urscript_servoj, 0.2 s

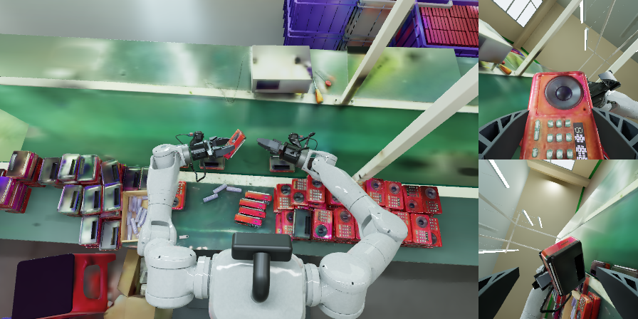R joints -47 -45 21 -77 117 26 35, 490 -13 256, 33 94 1, 30 -10 -95, 88. L joints 70 -67 -83 -65 -35 34 -72, 496 97 231, 32 -95 -1, -71 -24 66, 72. Camera -10 50 1315, 38 1 -93, 6 -100 1
servoj([-0.8174, -0.7773, 0.3601, -1.3389, 2.0423, 0.4581, 0.6174]) # right
rq_move(4) # right
servoj([1.2166, -1.1746, -1.4434, -1.1358, -0.6188, 0.5969, -1.2598]) # left
rq_move(51) # left

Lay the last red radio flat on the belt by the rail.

servoj([-0.7617, -0.9779, 0.3308, -1.0765, 1.8219, 0.3825, 0.9499]) # right
rq_move(1) # right
servoj([1.3450, -1.2295, -1.6072, -1.2788, -0.7913, 0.7834, -1.1960]) # left
rq_move(167) # left
